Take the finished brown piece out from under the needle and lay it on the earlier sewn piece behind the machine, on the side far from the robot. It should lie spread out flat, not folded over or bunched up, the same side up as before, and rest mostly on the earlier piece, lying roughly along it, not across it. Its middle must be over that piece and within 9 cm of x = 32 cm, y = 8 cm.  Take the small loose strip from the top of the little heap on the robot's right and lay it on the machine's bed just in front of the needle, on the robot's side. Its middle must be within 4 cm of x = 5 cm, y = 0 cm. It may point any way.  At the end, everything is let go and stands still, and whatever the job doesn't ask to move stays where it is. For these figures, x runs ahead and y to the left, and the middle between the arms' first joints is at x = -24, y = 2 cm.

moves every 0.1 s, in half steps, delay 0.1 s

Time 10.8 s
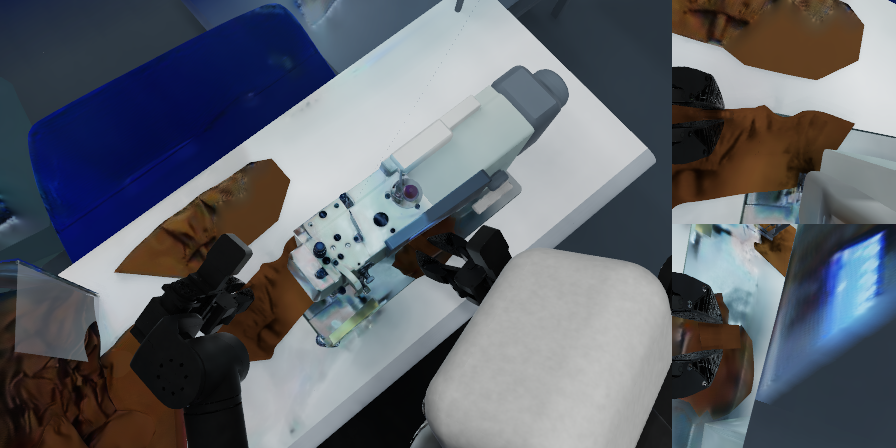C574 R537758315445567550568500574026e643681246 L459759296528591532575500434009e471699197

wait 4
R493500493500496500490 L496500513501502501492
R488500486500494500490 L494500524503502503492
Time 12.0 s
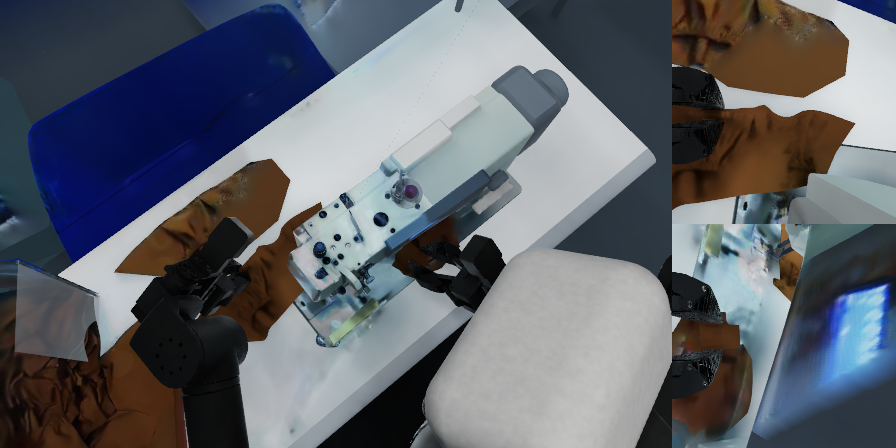C574 R533758311441567546561500579026e643681249 L457758304525590535573506432009e470698203

R481500483500488500490 L493502529504502504492
R481498483500488503490 L494502530504502504492
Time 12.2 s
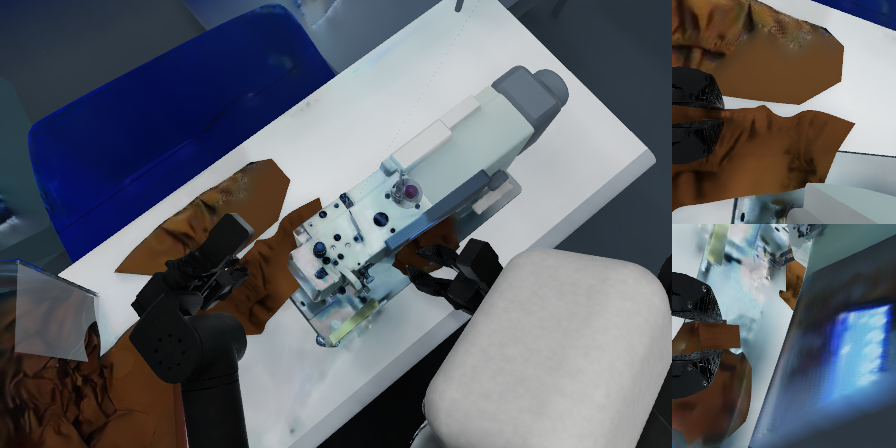C574 R531759309440567544559500581026e644682250 L456758307523590536572509431009e470698205

R481498483500490503490 L494500530504504504492e487490518
R487500485500492500490 L497502524e485490513
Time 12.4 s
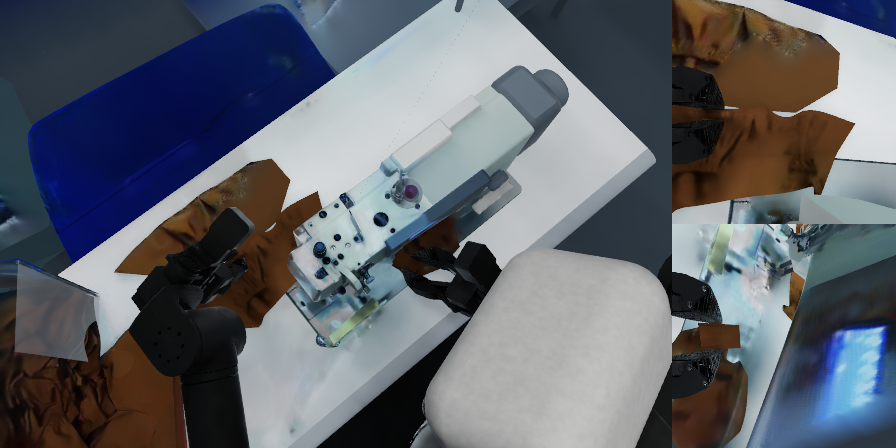C574 R530758307438567542556500583026e644682251 L455758309522590537571511431009e470698206

R482502484500490500490 L490502520502504504492
R479502484500488500490 L488502522503504506492
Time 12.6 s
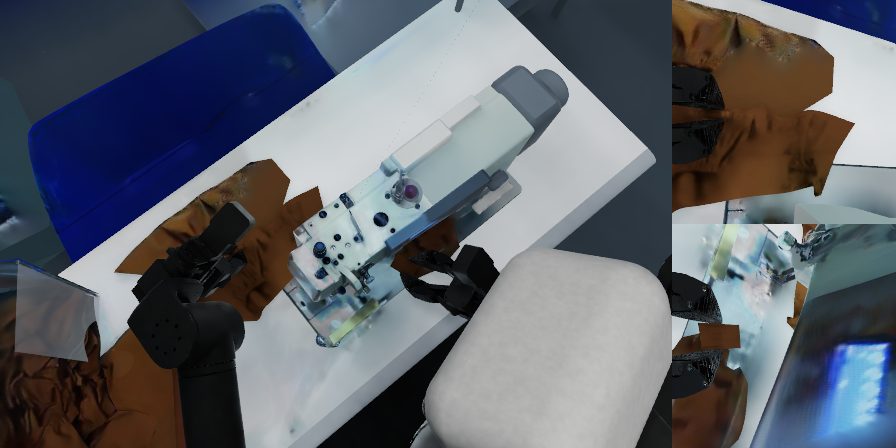C574 R528759305437567539553500585026e644682252 L454758313522590538570513430009e468696208

R479502481500488500490 L487500526506502505492
R481502483501488501490 L490502529506502505492
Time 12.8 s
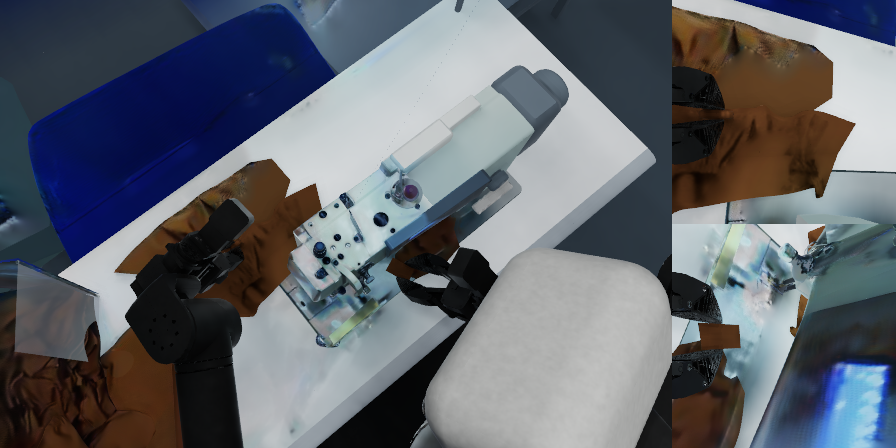C574 R527759304435567537550500587026e644683254 L453758315521589540569515429009e468696210

R479504481500488500490 L490502526504504504492
R485502487500492500490 L494500519
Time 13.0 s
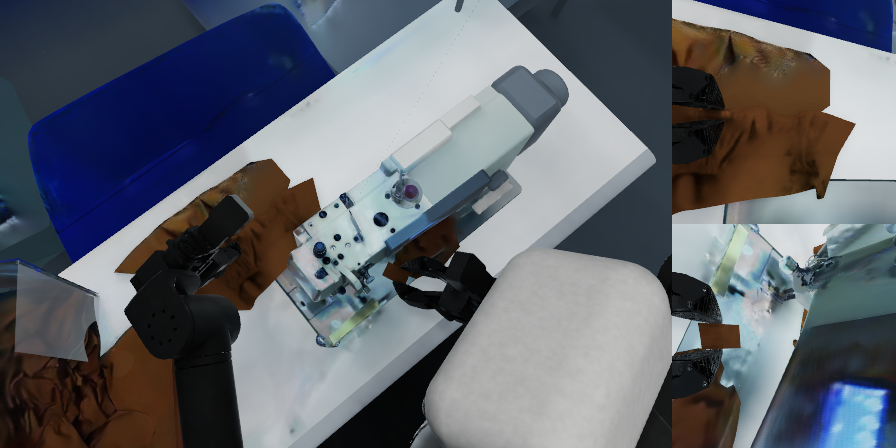C574 R525759302434567534546500589026e644683256 L452758318519589541568518429009e467695211

R482500490500492503490 L490500518503502503492
R481506485499488501490 L488502522504504504492
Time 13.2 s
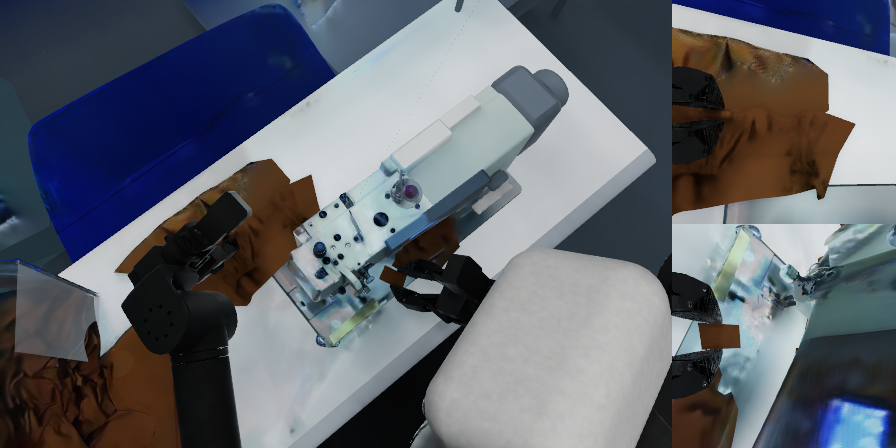C574 R524759301433567533544500590026e643683256 L451758319519589542568519429009e467695212

R478508486500488500490 L484502523504504504492e484486512
R477506487501490501490 L483502525504502504492e482486514
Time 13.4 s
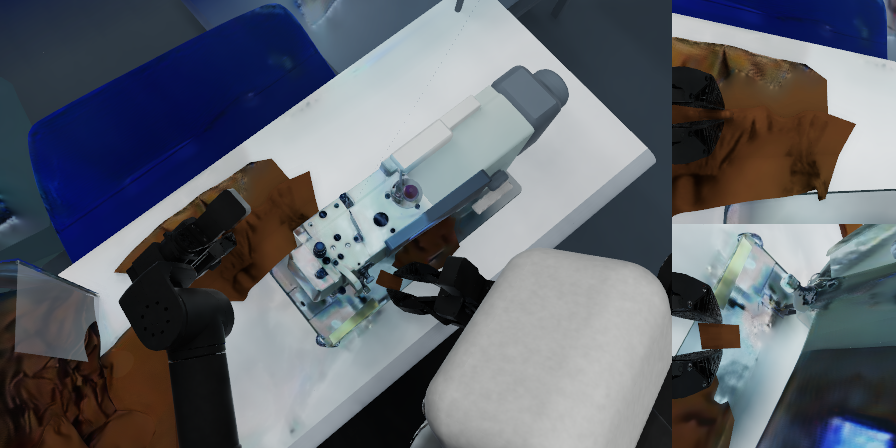C574 R522760299432567530541501591026e643684258 L449758321518588543566521428009e466694213

R477506484500490500490 L478502521505502507492
R485504489500492500490 L489502512
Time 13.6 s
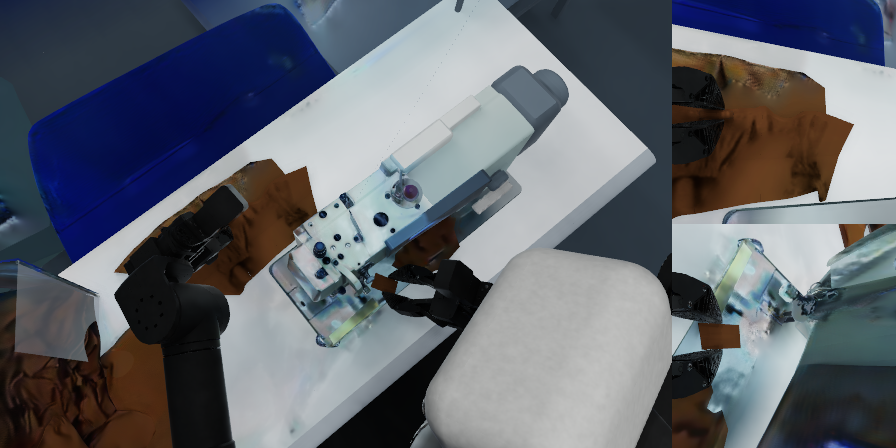C574 R520761298431567527537500593026e642685260 L447758325517588545565524428009e464693215

R483502492501494501490 L488502511503504503492
R480508490500494500490 L482502516504504504492
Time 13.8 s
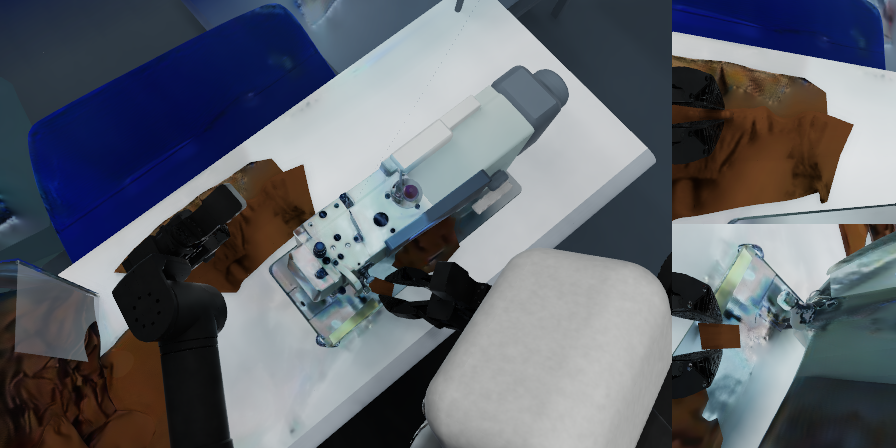C574 R518761297430567526535500594026e641686261 L446758326516587546564526428009e464692216

R475508486500494500490 L477502517
R477504490500494500490 L482502516503502503492
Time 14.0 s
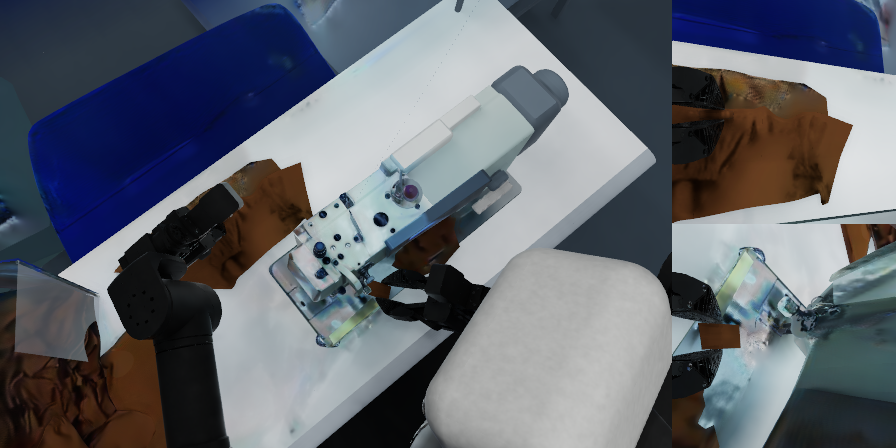C574 R517762296430567524533500595026e640687262 L444758327515587547563528428009e463691217

R478504488 L485500516504504504492
R478504494500496503490 L488502513
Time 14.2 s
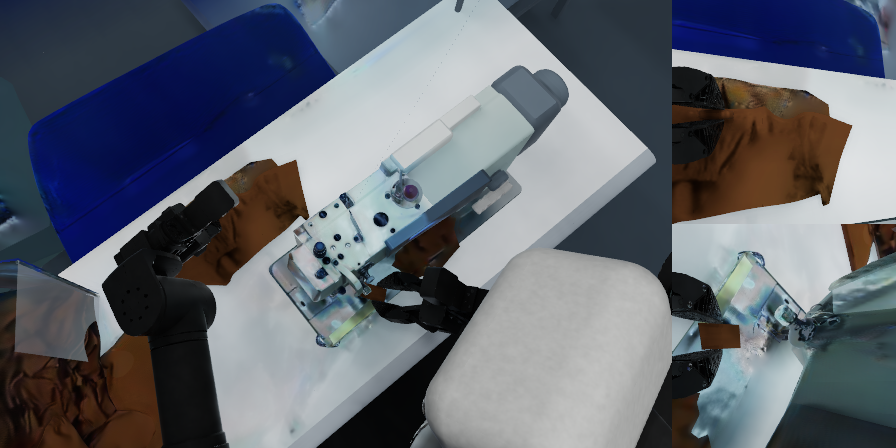C574 R515763295430567523531500595026e639688262 L442758329515586548562530428009e462690218

R483504492 L491502510501502501492
R486504495 L491500510503502503492e489490503
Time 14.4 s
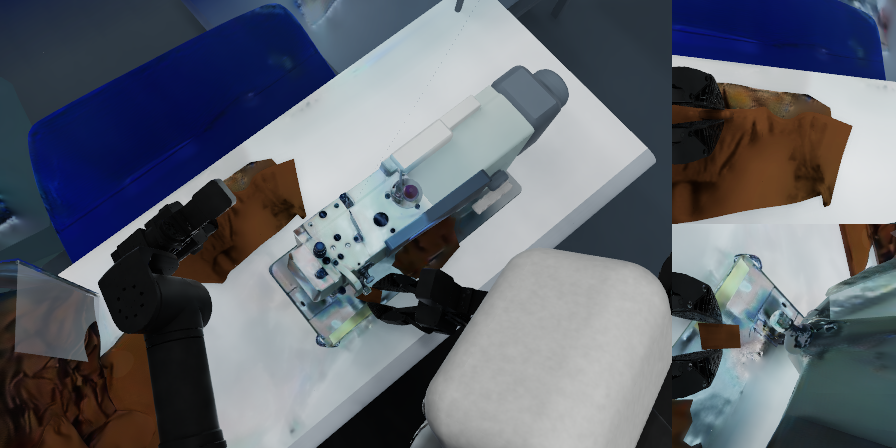C574 R513763294429567522530500595026e638689262 L440759330514586548562530427009e462690219

R484502494 L490504508e487490502
R486504495 L487504505503502503492
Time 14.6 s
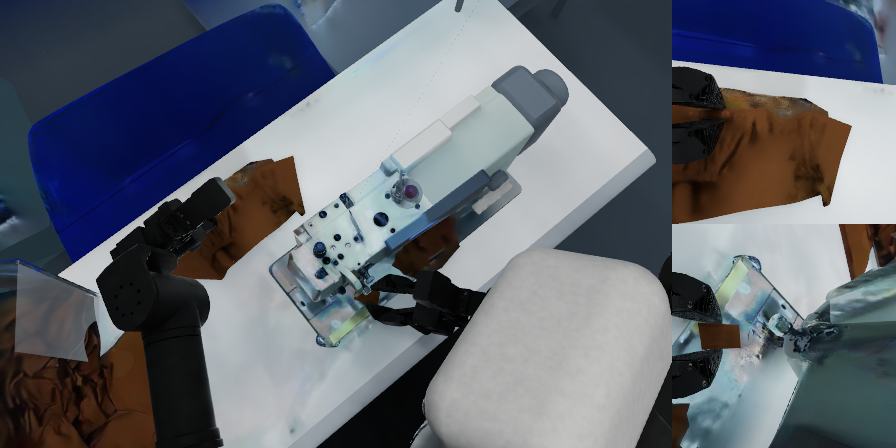C574 R512764293429567522529500596026e637690263 L440758332515586550561532427009e461689220

R487504496 L489504506
R487502496 L490504505
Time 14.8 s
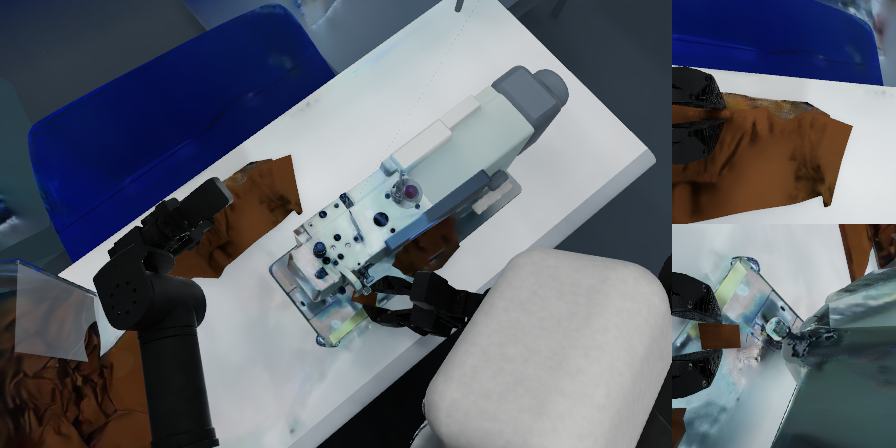C574 R511764293429567522529500596026e636690262 L439758332514585550560533427009e460688220

R489502498 L490502505501500501492
R489502498 L496502507
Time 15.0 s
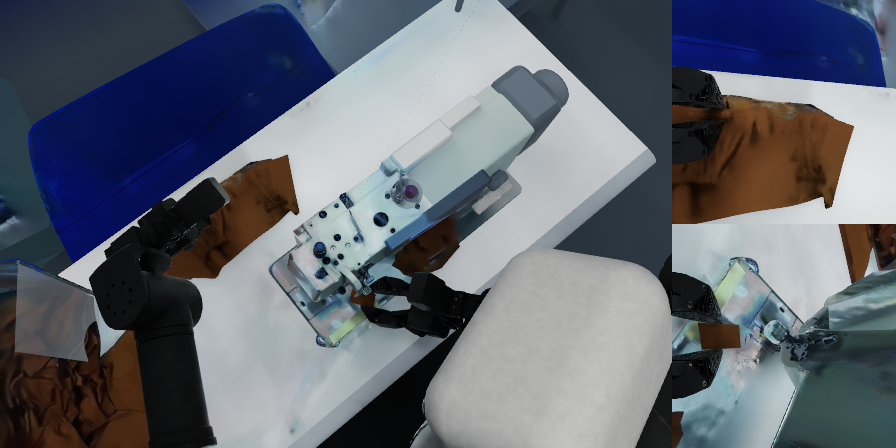C574 R510765293429567522529500596026e635691262 L437759333514585551560534428009e460687221

R489502498 L496504504501502501492
R489502498500498500490 L497502506
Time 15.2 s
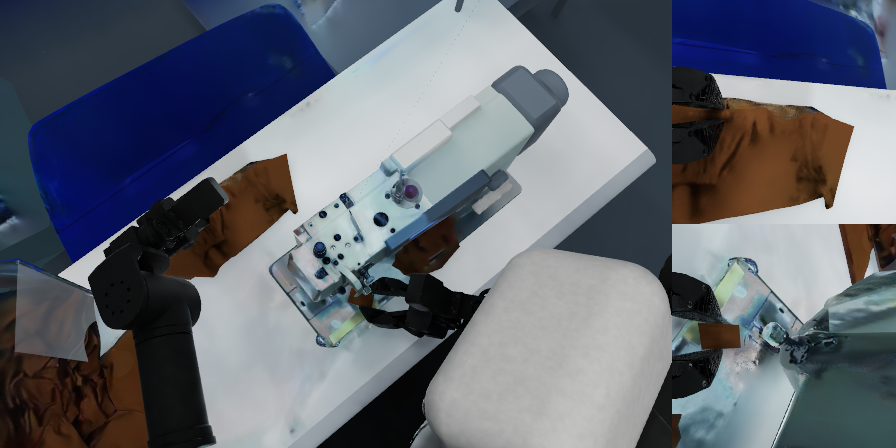C574 R510765292429567522529500596026e634691262 L436759333513585551560534428009e460687221

R490502499 L496502504
R489500498 L496502504501502501492
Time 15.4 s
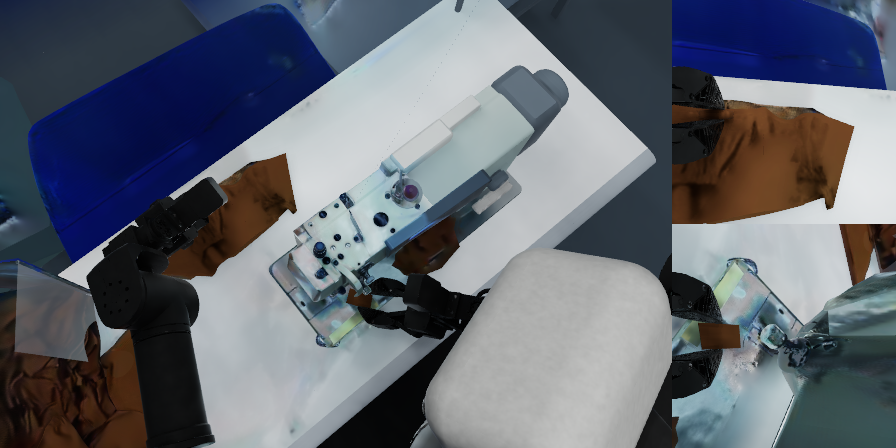C574 R509765292429567522529500596026e634692262 L436759333513585551559535427009e459687222

R488500495 L496502507
R490502496 L496504504
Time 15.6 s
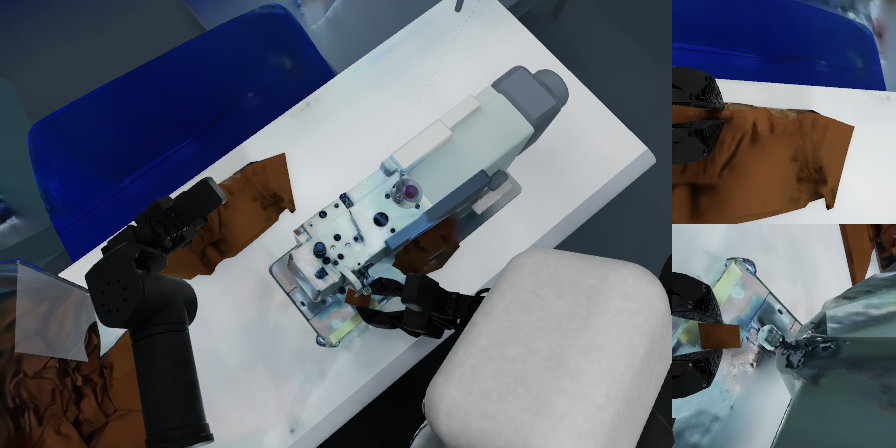C574 R508766292429567521529500596026e633692263 L435759334513584552559536427009e459686222

R491502498 L496502504501500501492
R490502496 L497502506
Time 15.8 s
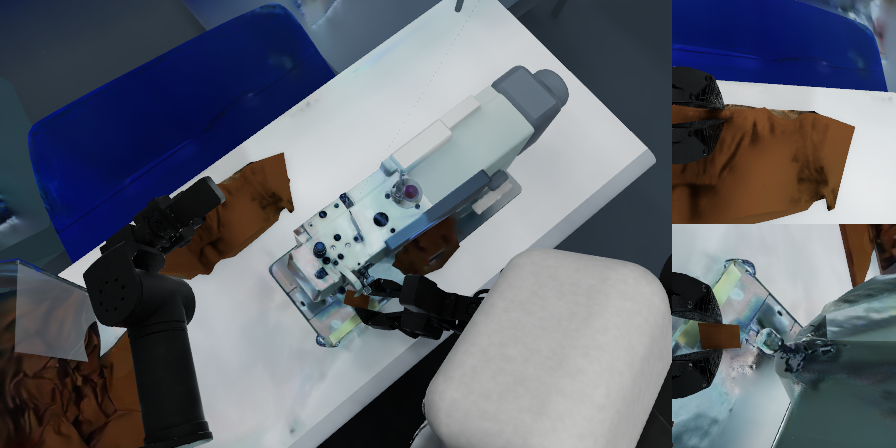C574 R508766292429567521529500596026e633693262 L434759334513584552559536427009e459686223

R489500498 L497502506e490490502
R489500498 L496502504501502501492e489490503
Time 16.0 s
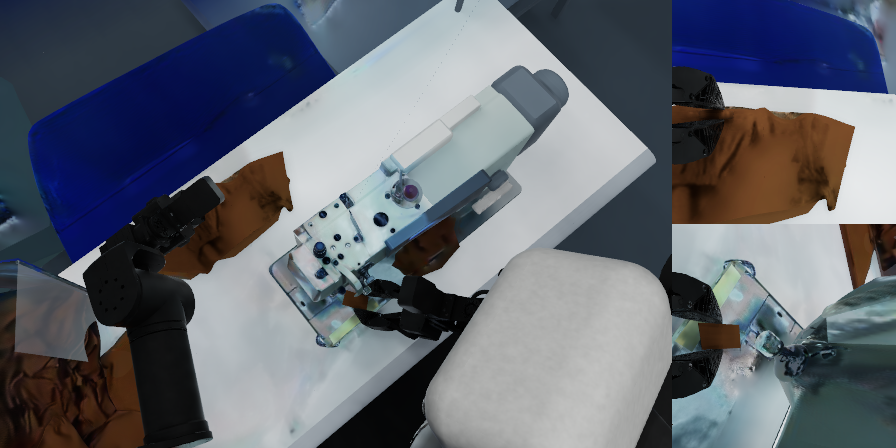C574 R507766292429567521528500596026e632693262 L434759335513584553559536428009e459686223

R491500498 L492502500
R494500497 L497504497
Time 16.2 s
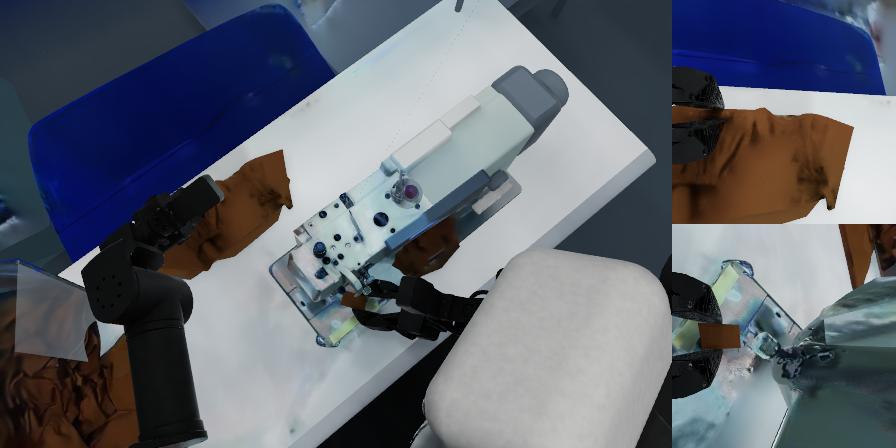C574 R507766291429567521528500596026e632693262 L434759336513584553558537428009e458685223

R496500502
R496498502
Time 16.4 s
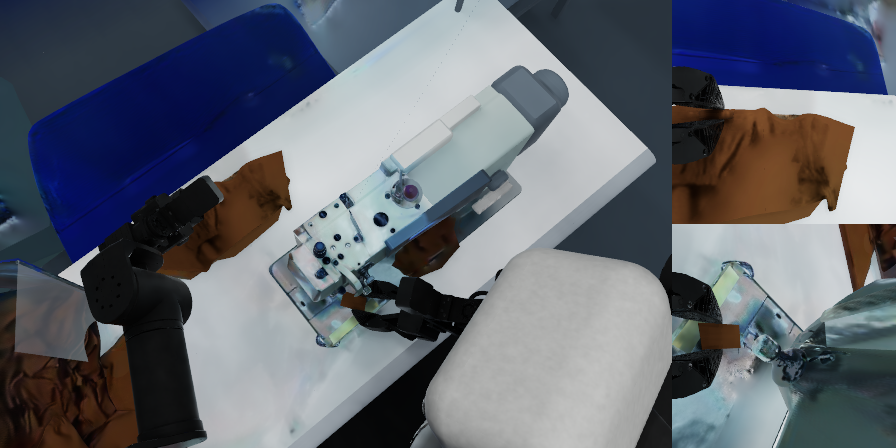C574 R507766291429567521528500596026e632693262 L433759336512584553558537427009e458685223

R494498500
hold
hold
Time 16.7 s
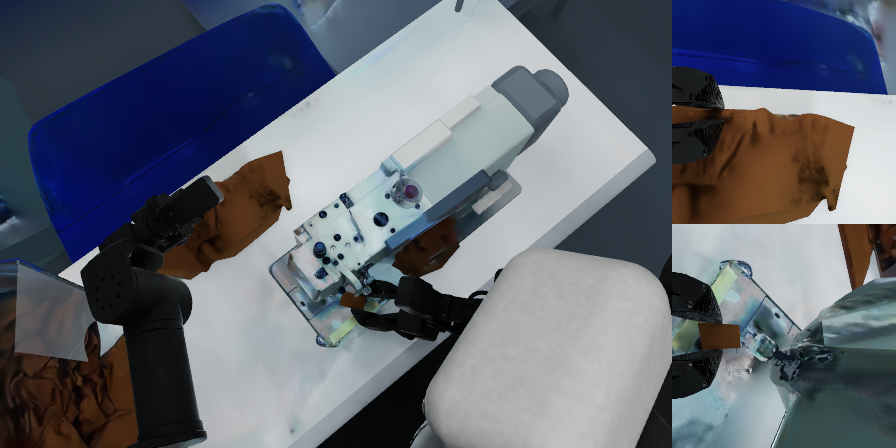C574 R506766291428567521529500596026e631693262 L433759336512584553558537427009e458685223

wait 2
R500500500500500500516 L500502500500500500515
R500500500500500500516 L500502500500500500515
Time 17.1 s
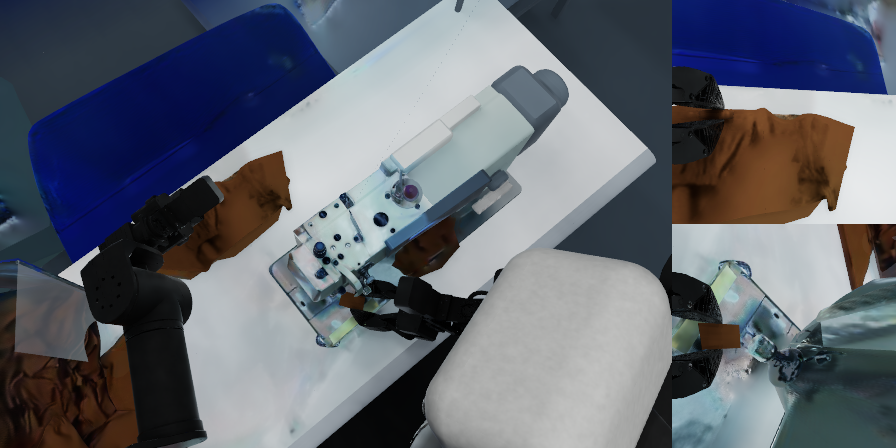C574 R506766291428567521529500596026e631694262 L434759336512584553558537427009e458685223

R500500500500500500514 L500502500500500500512
R500500500500500500506 L500500500500500500505
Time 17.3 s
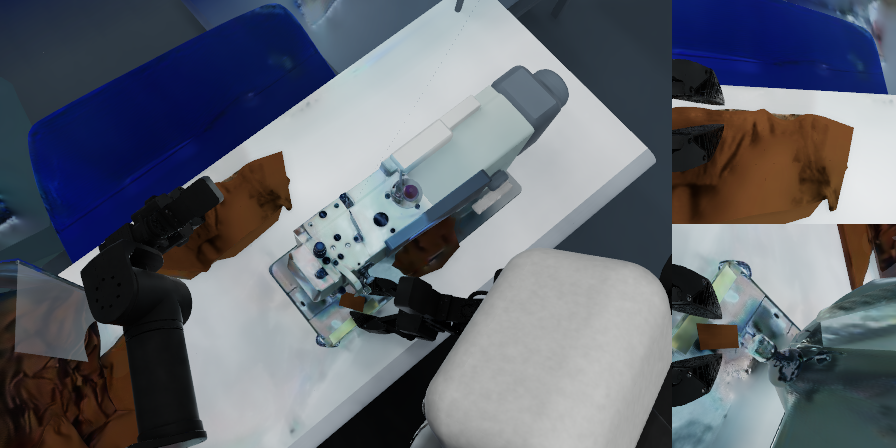C574 R506766291428567521529500596037e631694262 L433760335512584553558537427020e458685223

hold
hold
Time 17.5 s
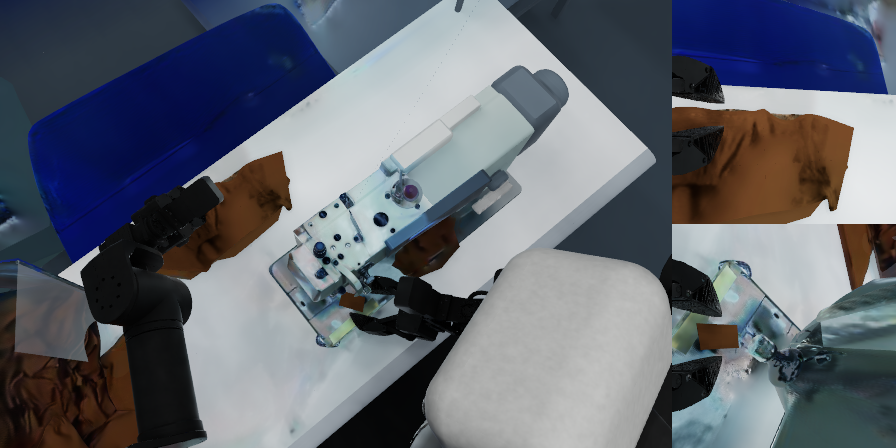C574 R506766291428567521529500596040e631694262 L433760335512584553558537427022e458685223

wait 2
R507490498 L500488497
R511480497 L498478493
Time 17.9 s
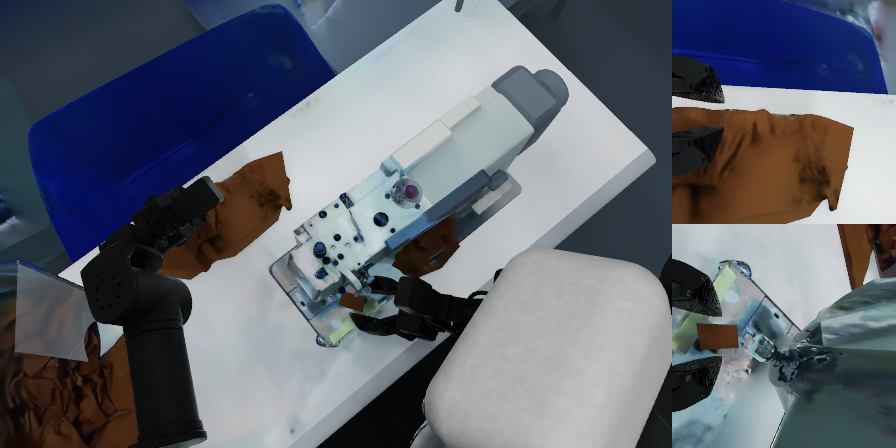C574 R506766291428566521528500596041e631693262 L434759335512584553558537427022e457685223

R514476496 L497472489
R515478498 L497474489
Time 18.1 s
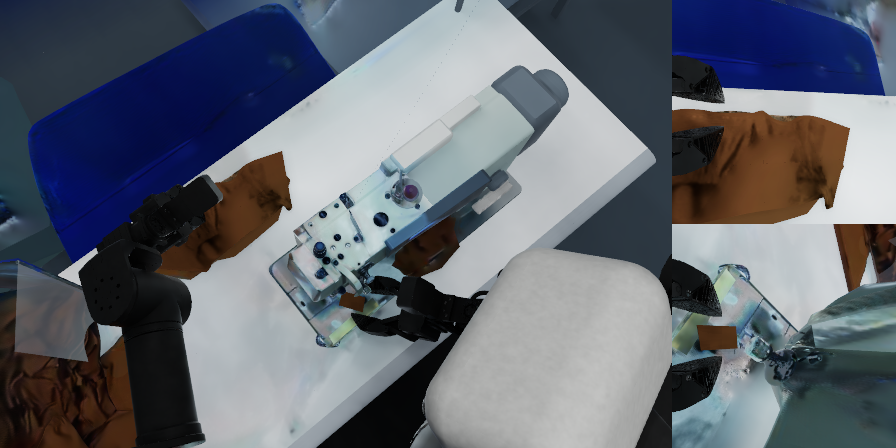C574 R507764291428566521528500596041e632693262 L434757335512584553557537427022e457685222

R517478496500500500529 L497474489500500500540
R520478496500500500529 L495474487500500500540
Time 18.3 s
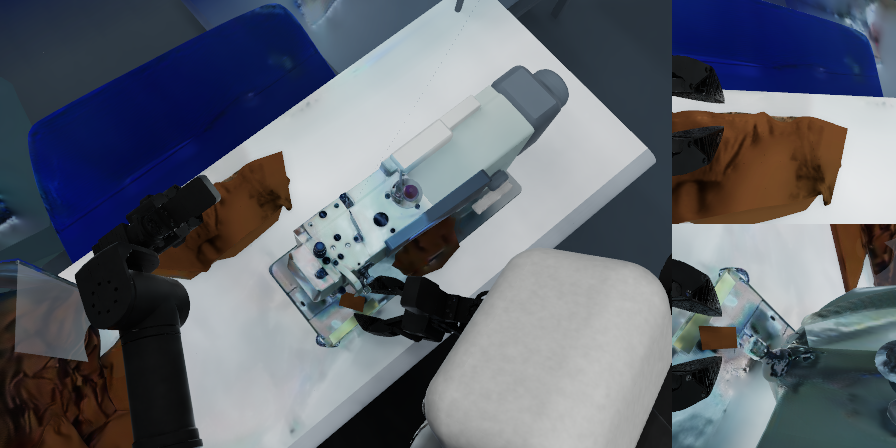C574 R508762291428566521528500596041e634692262 L433755334512584553558537427022e456685220

R521478495500500500522 L496474486500500500537
R521478495500500500509 L496474486500500500519
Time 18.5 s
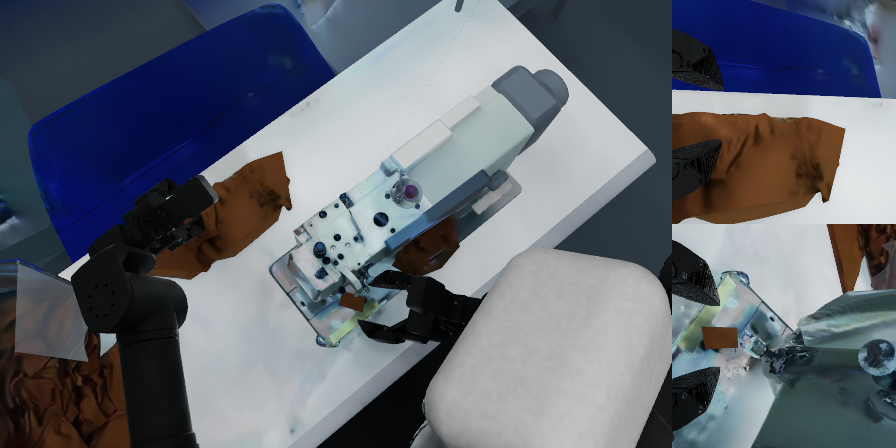C574 R510759290428566521528500596065e636690262 L433751333512584553557537427056e455685218

R521478495 L498474487500500500509
R520478496 L496474486
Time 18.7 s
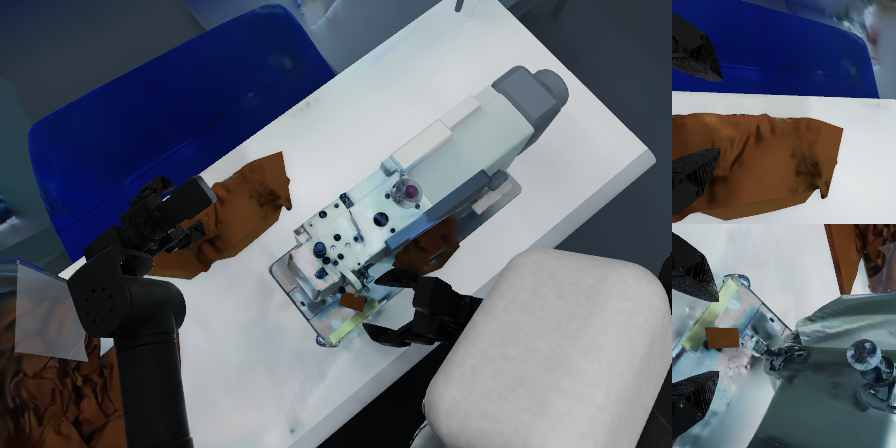C574 R511756289428566521528500596070e638689261 L433749331512584553557537427068e455685217

R520480496 L496474486
R520478496 L496474486
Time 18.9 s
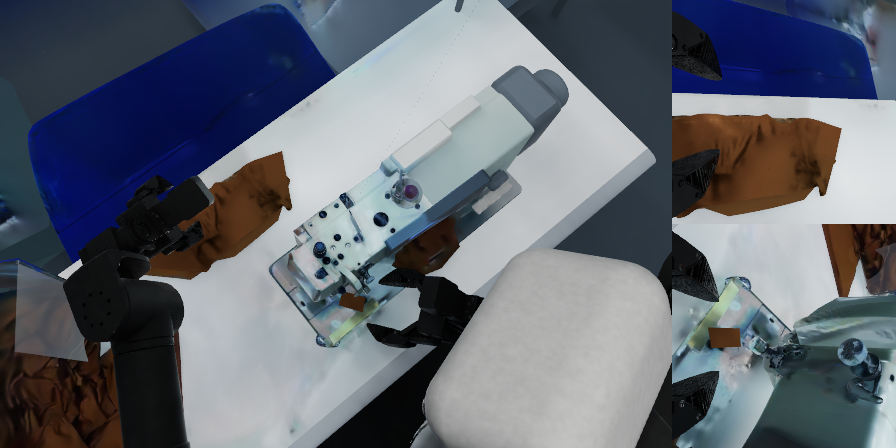C574 R513754289428566521528500596070e640687261 L432746330512584553557538427070e454685215

R514488496 L497482492
R507496498 L500494497
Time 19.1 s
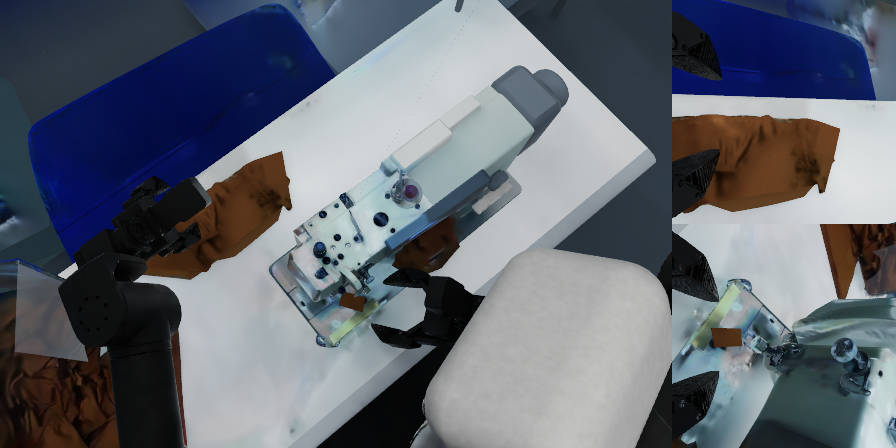C574 R515752289428566521528500596070e641686261 L432744329512584553557538427070e453685214

R504500501
hold
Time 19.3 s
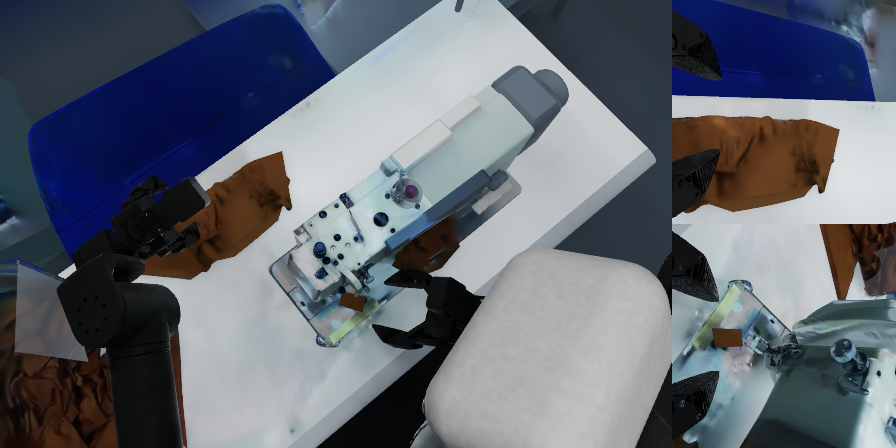C574 R515752288428566521528500596070e642686261 L432743329512584553557538427070e453685214

hold
hold
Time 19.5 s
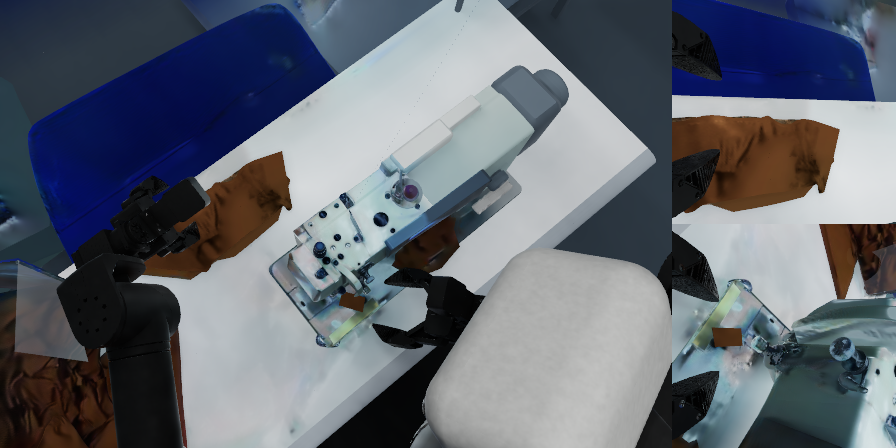C574 R515752289428566521528500596070e642686261 L432743329512584553557538427070e453685214

hold
hold
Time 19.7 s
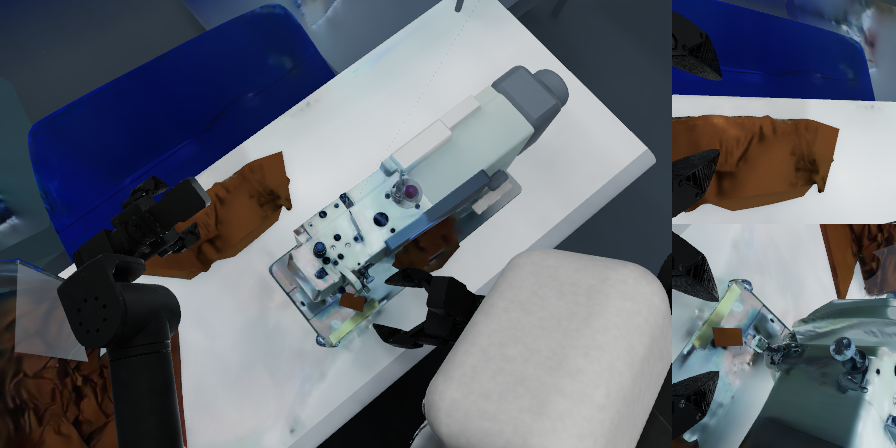C574 R515752289428566521528500596070e642685261 L432743329512584553557538427070e453685214

hold
hold
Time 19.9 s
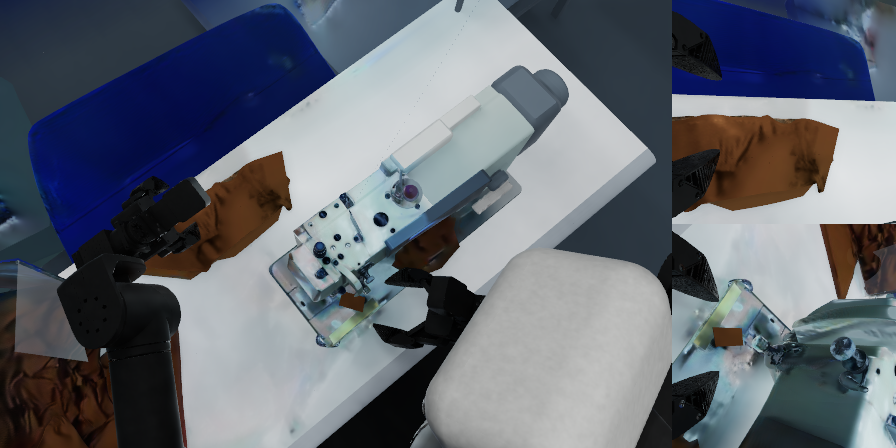C574 R515752289428566521528500596070e642685261 L432743329512584553557537427070e453685214

hold
hold
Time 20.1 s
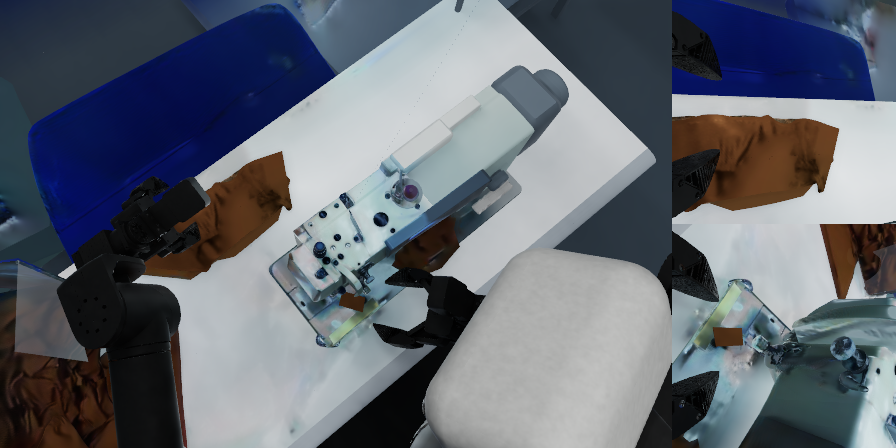C574 R515752289428566521528500596070e642685261 L432743329512584553557537427070e453685214

hold
hold
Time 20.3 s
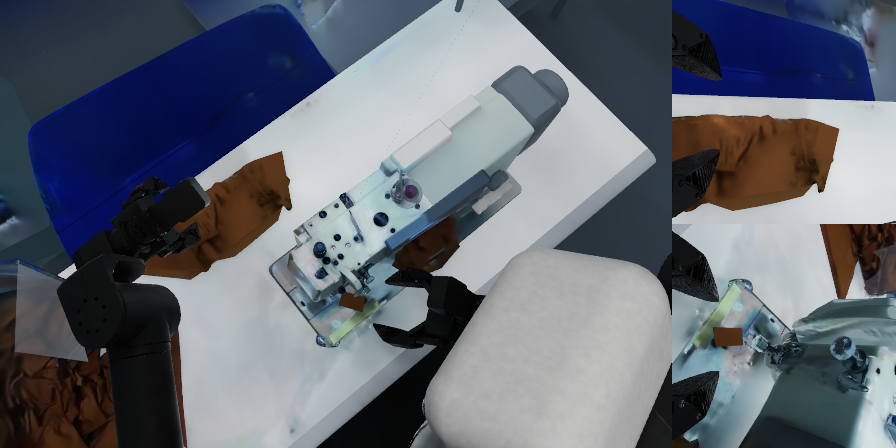C574 R515752289428566521528500596070e642685261 L432743329512584553557537427070e453685214

done
